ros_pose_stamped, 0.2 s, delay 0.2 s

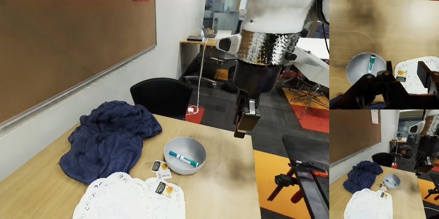R 434 5 315, -4 -5 -100, -2 100 -5, 42. Camera 513 346 566, 26 -79 -56, -95 -32 1
pose: {position: {x: 0.4344, y: 0.0053, z: 0.3153}, orientation: {x: 0.010, y: -0.999, z: 0.023, w: 0.020}}
gripper: {position: 0.0416}

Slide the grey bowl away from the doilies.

pose: {position: {x: 0.4748, y: 0.0009, z: 0.2609}, orientation: {x: 0.006, y: -0.999, z: 0.048, w: 0.014}}
gripper: {position: 0.0423}
